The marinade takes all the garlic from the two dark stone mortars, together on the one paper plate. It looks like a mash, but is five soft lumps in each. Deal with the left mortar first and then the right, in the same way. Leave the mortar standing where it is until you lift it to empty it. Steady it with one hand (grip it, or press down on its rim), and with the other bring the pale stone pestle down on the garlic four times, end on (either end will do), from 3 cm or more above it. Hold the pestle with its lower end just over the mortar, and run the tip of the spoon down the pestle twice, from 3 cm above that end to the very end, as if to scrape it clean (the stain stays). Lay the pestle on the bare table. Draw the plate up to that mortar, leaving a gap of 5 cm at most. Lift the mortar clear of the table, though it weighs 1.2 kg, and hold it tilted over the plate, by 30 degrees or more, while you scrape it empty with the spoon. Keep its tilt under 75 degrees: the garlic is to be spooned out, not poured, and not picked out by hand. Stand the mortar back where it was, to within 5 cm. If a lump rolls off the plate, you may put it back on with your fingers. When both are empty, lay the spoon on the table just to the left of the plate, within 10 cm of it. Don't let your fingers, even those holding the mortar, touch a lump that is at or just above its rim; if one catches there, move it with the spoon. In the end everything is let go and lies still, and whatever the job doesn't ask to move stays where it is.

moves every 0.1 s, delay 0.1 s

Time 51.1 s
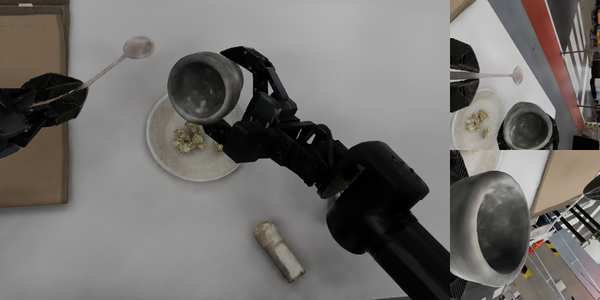C568 R515701357438535570535432565090e600656241 L471693346566545561568500426010e389638233

R471509468490506513490 L497504501
R471514467490506513490
R471516468490507513490
R470516467489507514490
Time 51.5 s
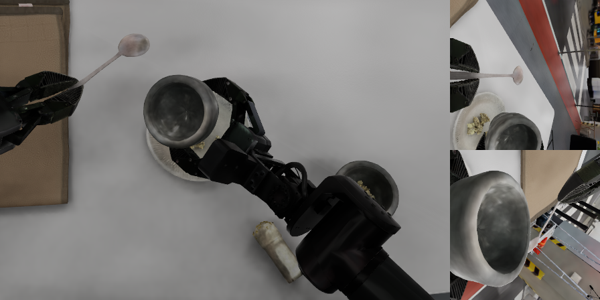C568 R506706346441535572554450568090e595662232 L470694346566545561568500427010e389639233

R470514467489506514490
R471514468490506514490
R471514468490506514490
R469515466489506514490
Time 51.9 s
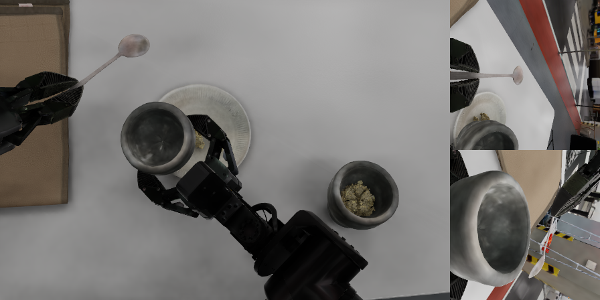C568 R497712336442536573568470567090e589667224 L470694346566545561568500427010e389639233

R469514466490506513490e474512471
R470513468491506513490
R471513469491506513490
R479514479494503509490
